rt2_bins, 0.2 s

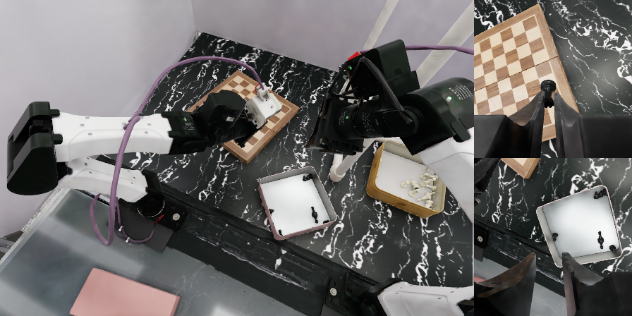R 212 -46 267, 38 39 -84, 34 -90 -27, 28. L 282 112 156, 81 -41 -43, -55 -79 -28, 10. Camera -120 -10 712, 45 20 -87, 42 -91 1

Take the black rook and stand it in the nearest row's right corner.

0 129 129 128 129 128 127 179 130 130 127 140 155 132 245
